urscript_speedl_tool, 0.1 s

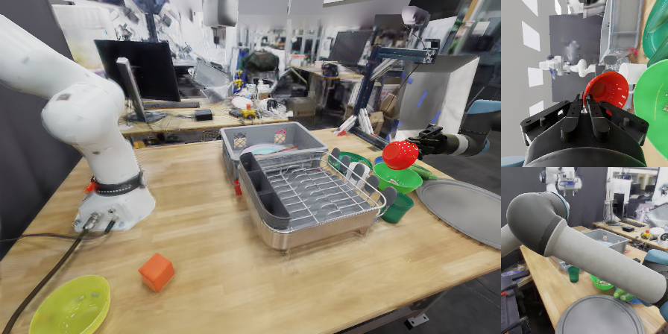R 544 302 617, -98 -12 -17, -12 99 -2, 6. Camera 500, 1 55 83, 100 -1 0

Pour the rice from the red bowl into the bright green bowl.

speedl(in_tool([0.000, 0.000, 0.004, -0.03, 0.00, 0.00]), a=5)
rq_move(255)
